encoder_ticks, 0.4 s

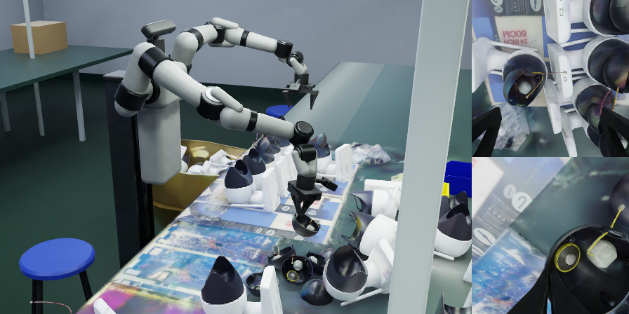R joints -61 2 -57 -40 4 68 -60, 534 -144 123, -10 -2 -99, 70 -71 -6, 2. L joints -65 88 -60 -94 2 -7 -77, 384 455 304, 0 0 -100, -100 4 0, 88. Camera 860 -1660 869, -32 89 -34, 94 34 0
1356,2076,1396,1597,2090,2818,1370,2,1309,3049,1369,981,2066,1974,1172,88

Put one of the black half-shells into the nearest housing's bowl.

1353,2077,1395,1601,2091,2825,1359,0,1309,3049,1369,981,2066,1974,1172,90
